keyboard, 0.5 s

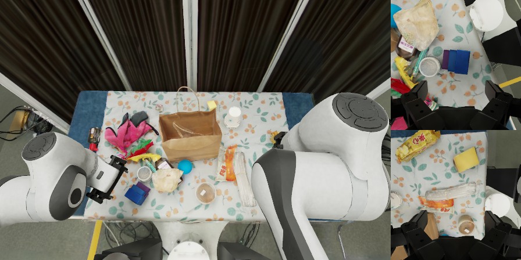R 212 578 139, -1 100 0, -6 0 -100, 85. L -275 715 118, 14 99 -7, -42 0 -91, 85. Camera 900, -2 92 40, 100 2 0

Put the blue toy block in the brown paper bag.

L> d4 f23 s6 k1 e4 l2
